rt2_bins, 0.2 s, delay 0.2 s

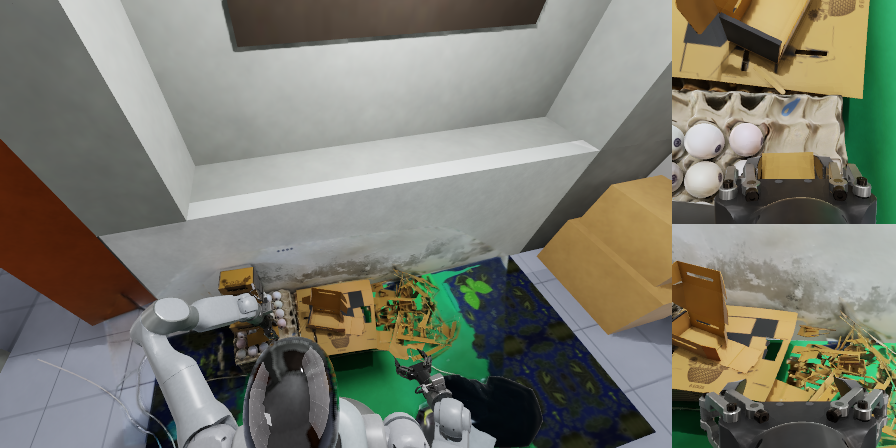R 307 -338 394, 80 20 -57, 27 -96 3, 97. L 466 208 242, 5 -26 -96, -96 -27 3, 55. Camera -56 -60 1543, 68 -1 -74, -3 -100 0

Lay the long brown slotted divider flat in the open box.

0 128 128 128 128 128 128 0 125 122 148 128 128 129 137
